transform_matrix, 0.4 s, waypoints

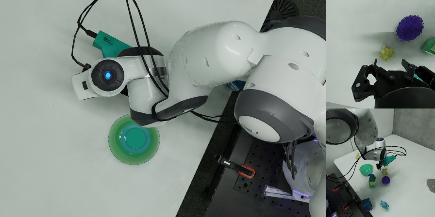R 608 -2 96, 14 -1 -99, -99 8 -14, 88. Camera 415 59 1363, 1 -4 -100, -92 -40 0
matrix: -0.081 -0.987 0.137 0.608 -0.997 0.080 -0.015 -0.002 0.004 -0.138 -0.990 0.096; gripper: 0.088

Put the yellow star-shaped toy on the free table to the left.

matrix: -0.073 -0.988 0.138 0.619 -0.997 0.073 -0.004 -0.001 -0.006 -0.138 -0.990 0.033; gripper: 0.087
